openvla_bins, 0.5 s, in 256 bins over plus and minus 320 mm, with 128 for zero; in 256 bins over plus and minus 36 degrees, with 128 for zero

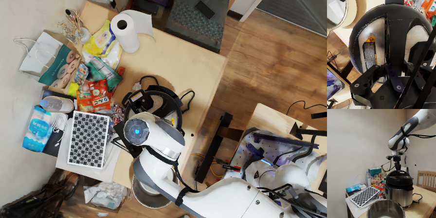R -50 49 907, 6 -3 100, -57 -82 1, 30. Camera 1238, 0 -4 -100

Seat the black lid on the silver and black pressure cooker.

128 128 135 128 127 128 0
